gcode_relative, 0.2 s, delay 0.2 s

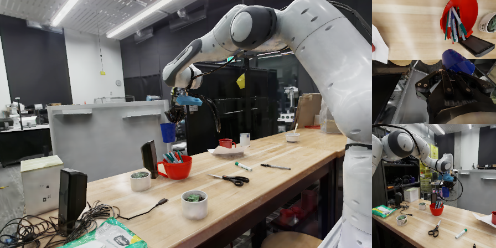R 774 -55 220, 28 6 -96, 1 100 7, 5. Camera -51 525 331, 78 -62 -10, -63 -77 -5

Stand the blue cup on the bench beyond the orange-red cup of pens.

G91 G1 X4.1 Y0.1 Z-29.5 A0.0 B0.2 C0.0 S0.4
